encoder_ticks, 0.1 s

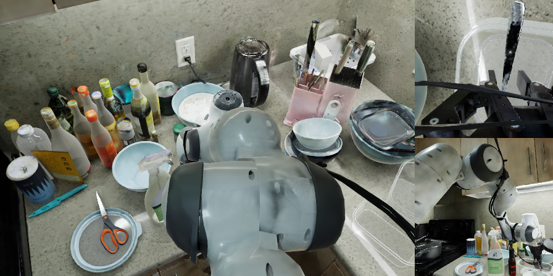R joints -26 36 6 -106 -5 158 -102, 666 -249 40, 26 -9 -96, -96 7 -26, 33. Camera 78 11 877, 61 -21 -76, -34 -94 -1
1750,2457,2116,844,1996,3849,888,33

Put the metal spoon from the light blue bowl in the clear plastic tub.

1748,2451,2117,841,1997,3849,885,34
